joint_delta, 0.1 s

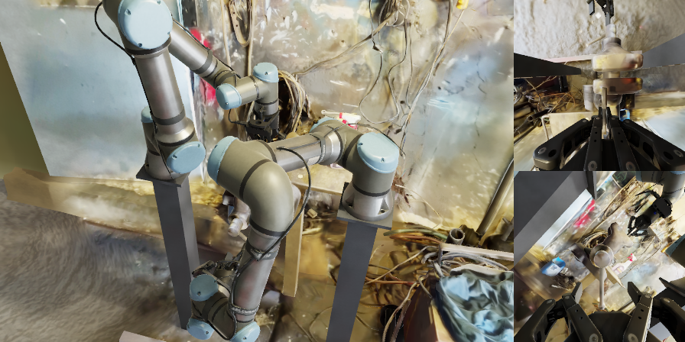R joints 61 -161 -88 -109 64 -230, -147 39 34, 100 -4 0, -3 -66 75, 88. L joints -133 -83 -147 -38 90 -218, 134 24 224, 0 -1 -100, 8 100 -1, 10. Camera -1098 -297 1243, 73 21 -66, 28 -96 0

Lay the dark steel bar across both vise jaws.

L473579440481501457490
